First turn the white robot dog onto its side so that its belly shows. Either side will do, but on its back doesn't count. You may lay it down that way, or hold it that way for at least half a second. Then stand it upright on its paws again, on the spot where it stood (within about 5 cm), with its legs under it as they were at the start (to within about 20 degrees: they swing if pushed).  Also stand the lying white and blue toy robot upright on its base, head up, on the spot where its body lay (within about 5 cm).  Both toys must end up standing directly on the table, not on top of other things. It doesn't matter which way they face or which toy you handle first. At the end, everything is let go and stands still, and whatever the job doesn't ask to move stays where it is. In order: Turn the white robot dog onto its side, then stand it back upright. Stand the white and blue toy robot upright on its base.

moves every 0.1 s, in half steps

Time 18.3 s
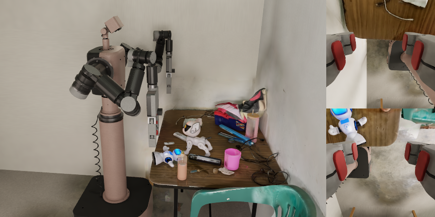C519 R493657597502600502488502401105e466604576 L516655806500600498493498400105e495602830

R507498509
R516494516 L499502506
R518494522e501474488 L499502506
R518494520e498468480
R518494514
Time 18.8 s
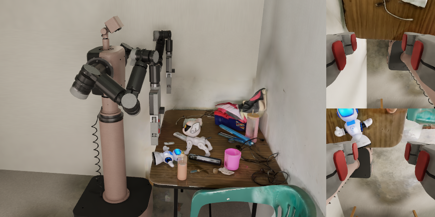C519 R496657602501600503489503401106e467601576 L516655806500600498493498400104e495602830

R520494518
R518494520e506480499
R516494518e504478496
R518492514
R520492518
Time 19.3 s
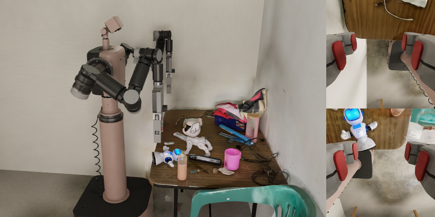C519 R499657608501600502488502401106e469597578 L516655806500600498493498400104e495602830

R520494520500502496500
R518494520
R518494520
R518494520
R520492522
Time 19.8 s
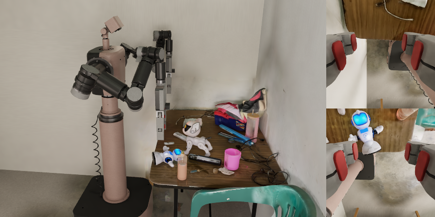C519 R503656614502600503488503401106e472596582 L516655806500600498493498400104e495602830

R518494518
R518494518500502496500
R518494518
R520492520
R520492520
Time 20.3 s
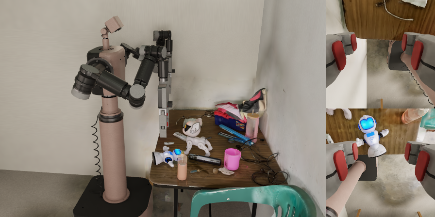C519 R507655620502600503486503401106e475594587 L516655806500600498493498400104e495602830

R518494520500500496500
R518494520
R520494520500502496500
R518494518
R518494518
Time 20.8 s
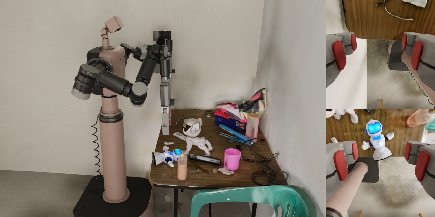C519 R511655626504600503486503401106e476592592 L516655806500600498493498400104e495602830

R518492520500502496500
R518492518
R520494520499502494500
R520494520499502494500
R518494520
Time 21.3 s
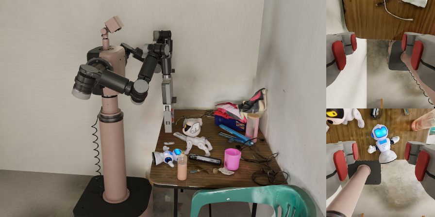C519 R514654633506600503484504401106e478590597 L516655806500600498493498400104e495602830

R520494520
R518494518500502496500
R518492518499502494500
R520492520499502494500
R520494520497502494500
